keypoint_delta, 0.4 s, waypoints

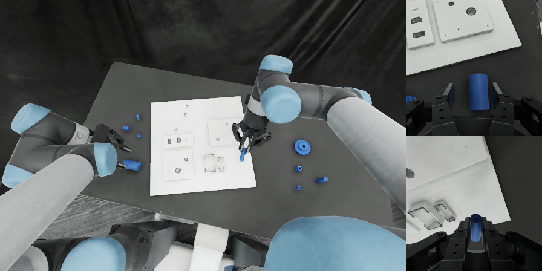R 143 660 222, -15 87 -47, 95 0 -30, 13. L -274 680 192, 49 86 -9, -17 -1 -98, 46. Camera 758, 0 93 37, 100 0 0

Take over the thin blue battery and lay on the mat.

R446510497501515546467514539 L500500500499500496501500505
